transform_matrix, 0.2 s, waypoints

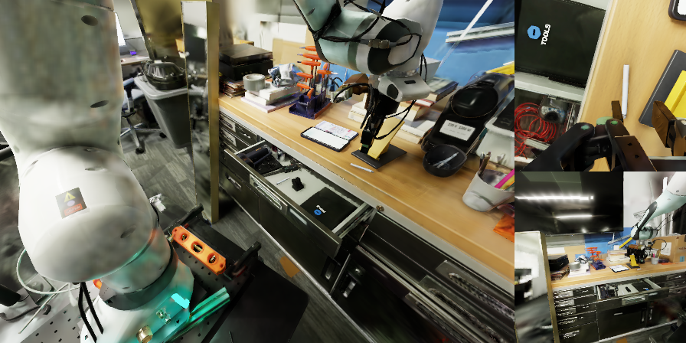R 577 -223 84, 5 0 -100, 100 2 5, 29. Camera -12 -297 429, 59 48 -65, 62 -79 -3
matrix: -0.022 0.998 0.051 0.577 1.000 0.022 0.003 -0.223 0.002 0.051 -0.999 0.084; gripper: 0.029

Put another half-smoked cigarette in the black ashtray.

matrix: -0.023 0.998 0.051 0.577 1.000 0.023 0.007 -0.223 0.006 0.051 -0.999 0.082
